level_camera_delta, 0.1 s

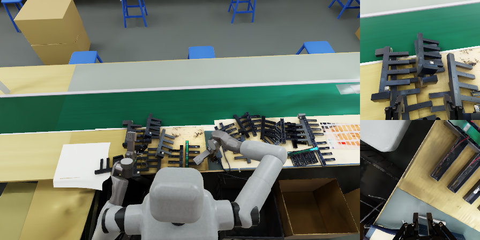R 172 1299 552, -3 100 0, -55 -2 83, 14. L -269 1157 591, 9 59 80, 99 1 -11, 70. Camera 1333, -2 83 55, 100 2 0

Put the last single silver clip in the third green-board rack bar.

R527505483499485498501
